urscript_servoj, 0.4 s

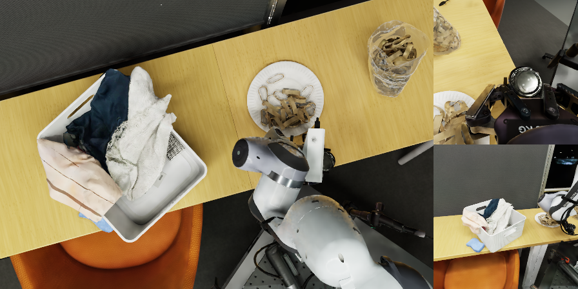R joints -25 37 -5 -118 -46 119 -26, 328 -361 57, -62 -42 -66, -55 83 -1, 60. Camera 546 -154 1315, 5 -5 -100, -80 -60 -1
servoj([-0.4352, 0.6385, -0.0889, -2.0638, -0.8061, 2.0842, -0.4624])
rq_move(82)

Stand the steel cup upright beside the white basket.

servoj([-0.4352, 0.6318, -0.0882, -2.0676, -0.7919, 2.0795, -0.4714])
rq_move(197)
